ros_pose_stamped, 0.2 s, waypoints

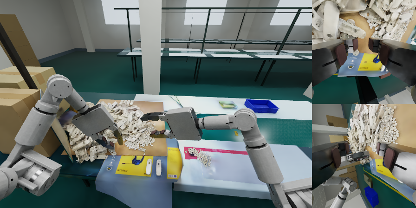R 582 42 163, 43 77 -47, -23 -40 -88, 101. L 563 232 33, 8 -34 -94, 23 -91 35, 45. Base. Camera 57 -1 662, 83 0 -55, 0 -100 0
right_pose: {position: {x: 0.5816, y: 0.0415, z: 0.1630}, orientation: {x: -0.828, y: 0.218, z: -0.126, w: 0.501}}
right_gripper: {position: 0.1010}
left_pose: {position: {x: 0.5629, y: 0.2318, z: 0.0335}, orientation: {x: 0.977, y: 0.122, z: 0.021, w: 0.175}}
left_gripper: {position: 0.0451}
base: {forward: 0.0000, left: 0.0000, turn_left: 0.000}

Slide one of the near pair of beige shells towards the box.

right_pose: {position: {x: 0.5817, y: 0.0414, z: 0.1629}, orientation: {x: -0.829, y: 0.218, z: -0.126, w: 0.500}}
left_pose: {position: {x: 0.5607, y: 0.2194, z: 0.0305}, orientation: {x: 0.976, y: 0.125, z: 0.020, w: 0.176}}
left_gripper: {position: 0.0447}
